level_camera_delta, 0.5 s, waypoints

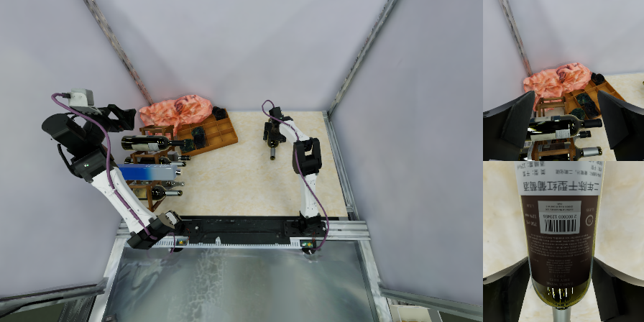R 173 934 643, 2 91 42, 99 3 -11, 75. L -426 467 454, 10 0 99, 99 -1 -10, 86. Camera 973, -2 88 47, 100 2 0

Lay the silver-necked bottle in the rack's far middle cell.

R459441466480519535459 L500500500499500501501
